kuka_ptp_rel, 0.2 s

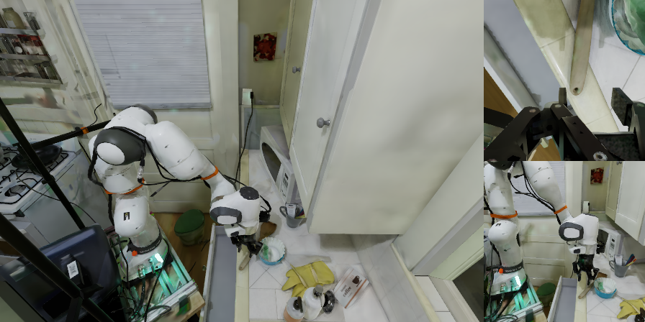R joints -20 0 -22 -151 -8 150 119, 309 -285 103, -7 -4 -100, 43 -90 1, 50. Camera -10 -688 1025, 46 62 -63, 80 -60 0

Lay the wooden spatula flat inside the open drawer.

PTP_REL {A1 -0.24, A2 0.02, A3 0.16, A4 -0.02, A5 0.02, A6 -0.05, A7 -0.38}
GRIP(50.2)
